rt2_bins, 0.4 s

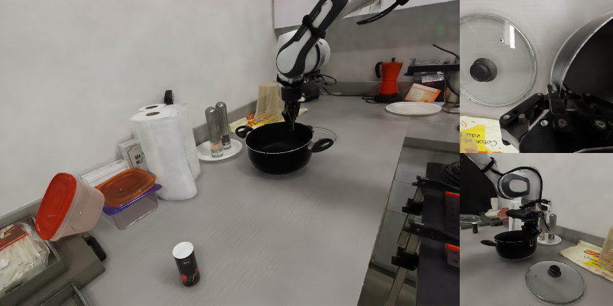R 623 -201 109, -2 -3 -100, -2 100 -3, 4. Camera 254 591 437, 60 -67 -44, -77 -62 -12

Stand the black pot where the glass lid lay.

0 127 128 116 128 127 127 255
